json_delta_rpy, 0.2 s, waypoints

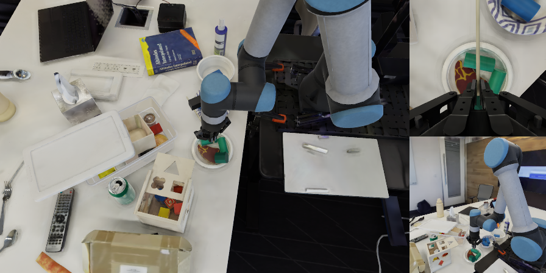R 355 141 91, 0 0 -100, -85 -53 0, 5. Camera 353 583 964, 3 -45 -89, -100 -7 0

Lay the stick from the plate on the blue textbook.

{"arm": {"position": {"x": 48.0, "y": -47.8, "z": -2.7}, "rotation": {"roll": -0.2, "pitch": 0.2, "yaw": 0.0}, "grip": 0.00}}
